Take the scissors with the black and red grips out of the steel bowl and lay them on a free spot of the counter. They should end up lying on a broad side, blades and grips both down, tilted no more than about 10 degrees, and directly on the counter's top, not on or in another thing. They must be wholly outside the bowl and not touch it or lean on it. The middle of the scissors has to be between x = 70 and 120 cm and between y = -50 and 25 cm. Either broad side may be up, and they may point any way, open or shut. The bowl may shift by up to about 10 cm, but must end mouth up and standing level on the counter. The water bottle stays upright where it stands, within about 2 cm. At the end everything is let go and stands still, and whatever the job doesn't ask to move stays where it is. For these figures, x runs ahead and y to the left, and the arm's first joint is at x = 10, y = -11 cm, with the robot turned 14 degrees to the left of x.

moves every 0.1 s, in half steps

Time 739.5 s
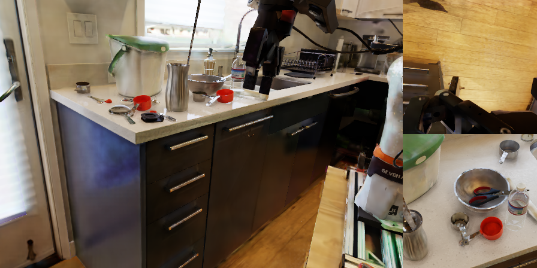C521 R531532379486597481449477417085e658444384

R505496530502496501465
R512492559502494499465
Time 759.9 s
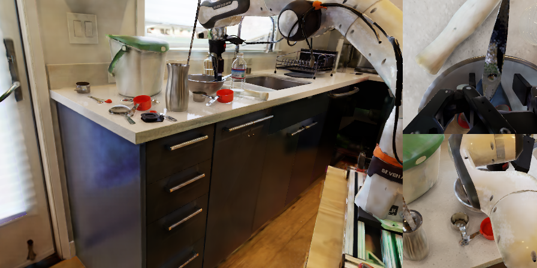C521 R524554561513599507519505402047e580488456

R498514506
R498516506
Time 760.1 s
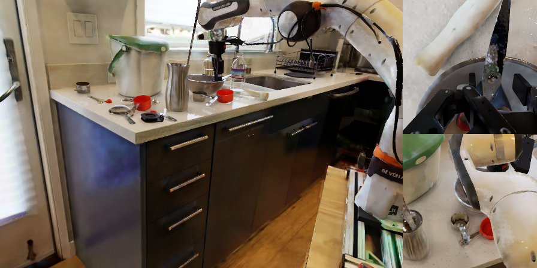C521 R524555561513599507519504402047e580488456

R498518506
R498520506503502497500
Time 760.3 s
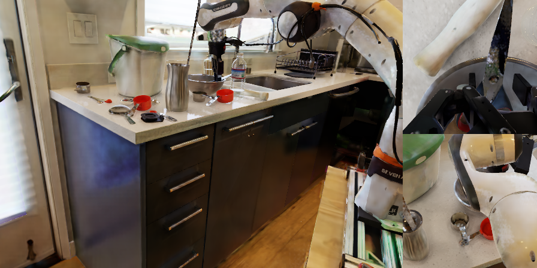C521 R524556562513599507519504402047e580488456

R501524504e494506498
R499520504
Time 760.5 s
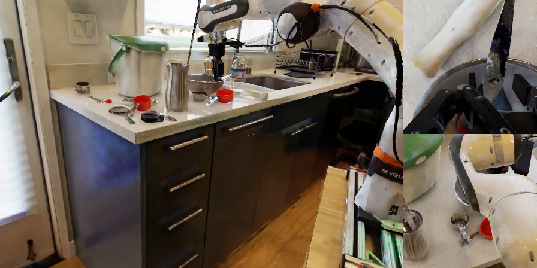C521 R524558561514599506519504402047e579489456

R498512506
R498504506
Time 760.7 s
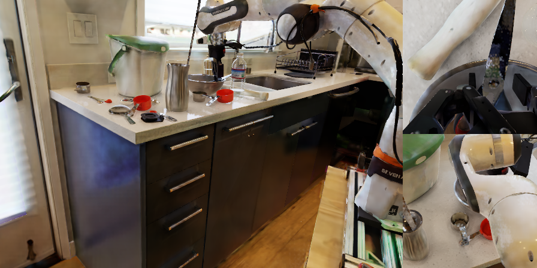C521 R525559561514599506519503402047e579490456

R496500507
R496498507
R496498507
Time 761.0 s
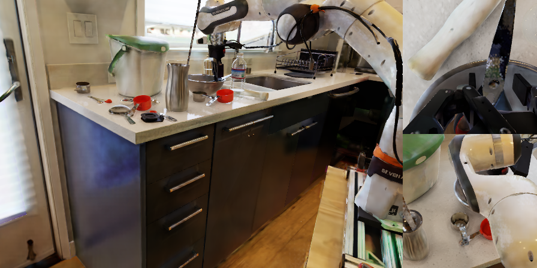C521 R525559561514599506519503402047e579490456

R496500507
R497500505
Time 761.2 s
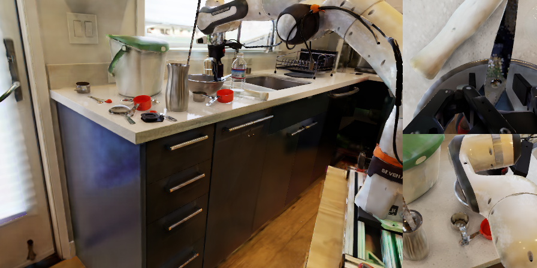C521 R524559562514599507519504402047e579490456

R499502502
hold
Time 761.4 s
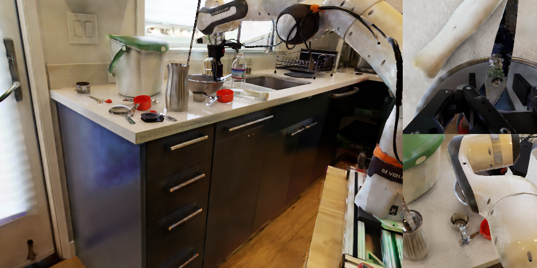C521 R524559562514599508518505402047e579490456

hold
R504502501
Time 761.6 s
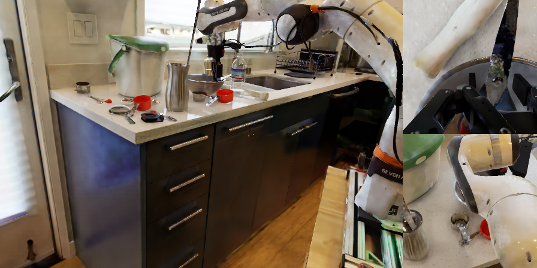C521 R524559562515599508518506402047e579490456

R504500499
hold
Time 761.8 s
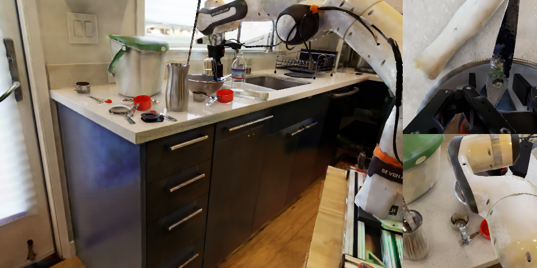C521 R524559562515599508518506402047e579490456

hold
hold
hold
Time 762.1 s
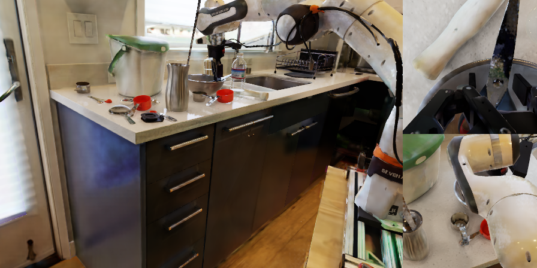C521 R524559562515599508518506402047e579490456

R501500498499500502460
R501500498499500502460
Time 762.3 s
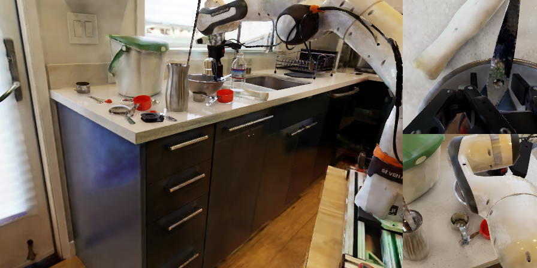C521 R524559563515599509518506402039e579490456

R501500496499500502460
R501498496498500501466
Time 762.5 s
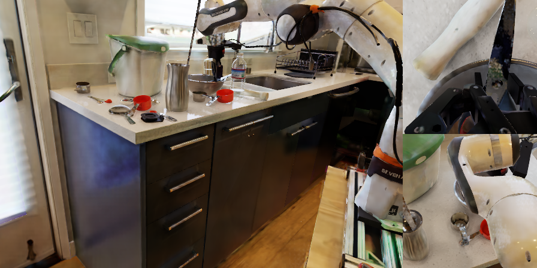C521 R524559563515599509518506402034e579490456

R501498496498500501466
R501498496498500501466
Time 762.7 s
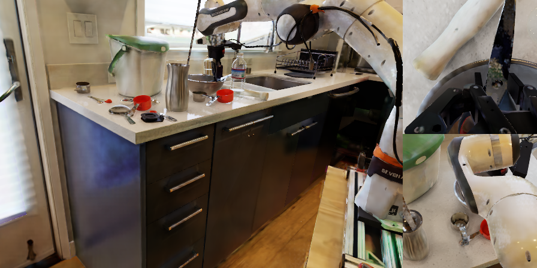C521 R524559563515599509518506402034e579490456

R501498496
R501498496
R499498496
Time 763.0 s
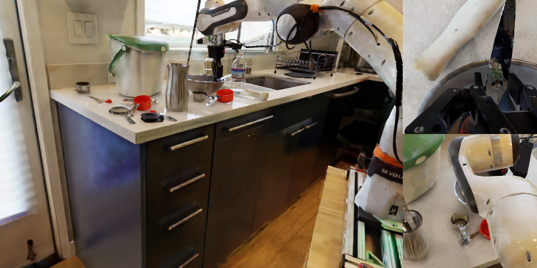C521 R524559563515599509518506402034e579489456

R499498496
R499498496
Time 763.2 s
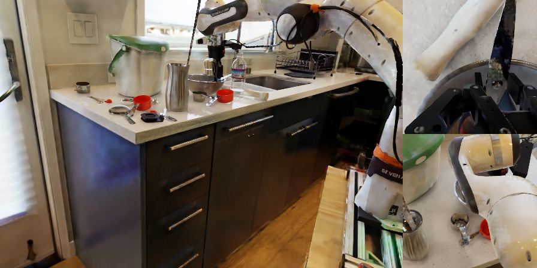C521 R524559562515599509518506402034e579489456

R499498496
R497498497
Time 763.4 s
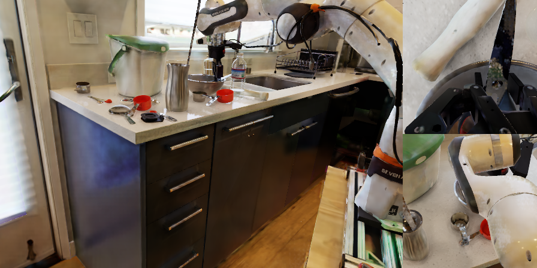C521 R525559562515599508518506402033e579489456

R497498497
hold
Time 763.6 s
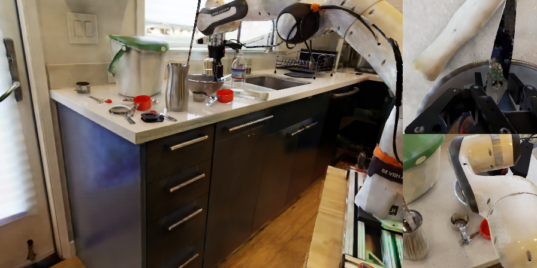C521 R524559562514599508518506402033e579489456

hold
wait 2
R498468499501502504490
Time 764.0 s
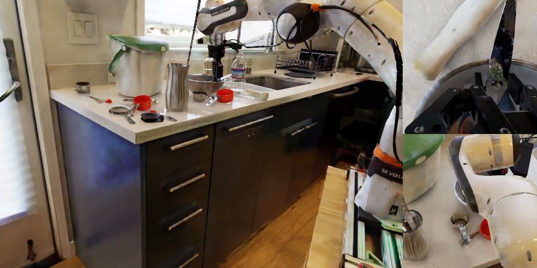C521 R524559562514599508517505402033e579489456

R496438501501504511490
R502400509501510519490
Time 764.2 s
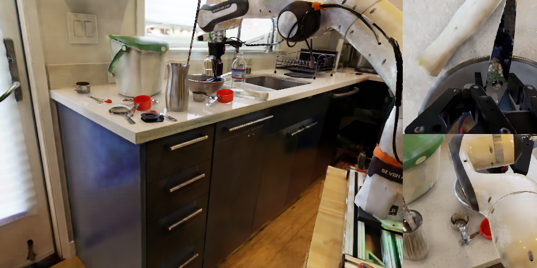C521 R524557562513599508517506402033e579488455

R511376515499514527490
R529382532500518531490
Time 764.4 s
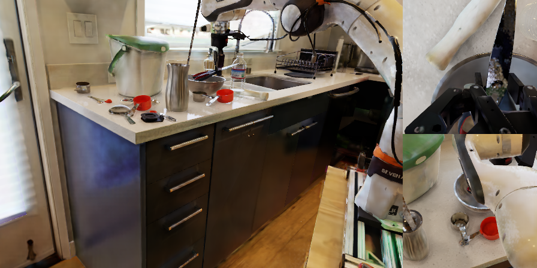C521 R524545563505600508513508401033e582483455

R543398548500518533490
R535440540500514525490
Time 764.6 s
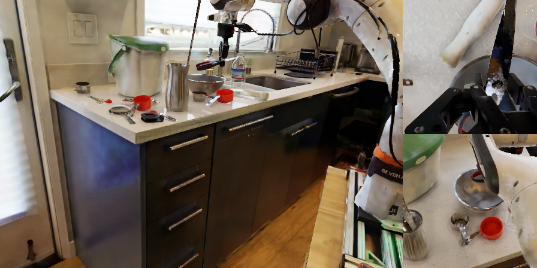C521 R528536567497600509508509401033e586480456

R520478526500508515490
R501502511
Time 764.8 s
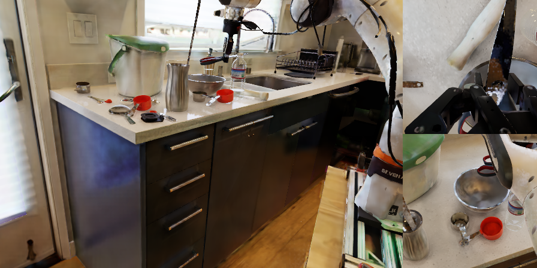C521 R531534569494599508505509401033e589479457

R489512503
R487510503
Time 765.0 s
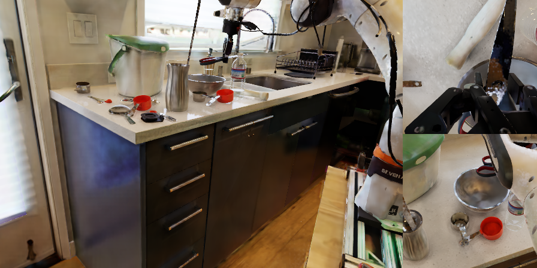C521 R530534568493599508505508400033e589479457

R492508506
R496506509
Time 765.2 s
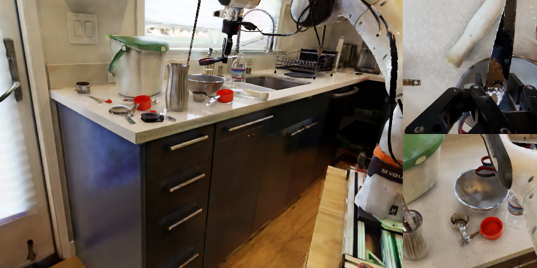C521 R529534568493599508505508400033e588479456

R497506510
R498504508
